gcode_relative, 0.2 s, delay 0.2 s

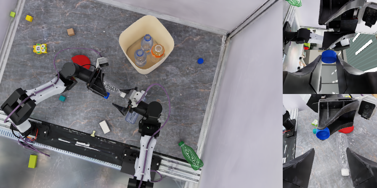R 273 -120 235, 21 98 -7, 96 -21 -16, 67. L 274 -65 236, -19 -98 5, 16 2 99, 29. Camera 245 -237 1382, 6 2 -100, 27 -96 0

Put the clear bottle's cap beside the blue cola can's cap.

T1 G91 G1 X0.3 Y-0.1 Z0.3 A0.0 B0.0 C0.0 S66.4
T2 G91 G1 X-0.3 Y0.3 Z0.3 A-0.1 B-0.2 C0.0 S0.0
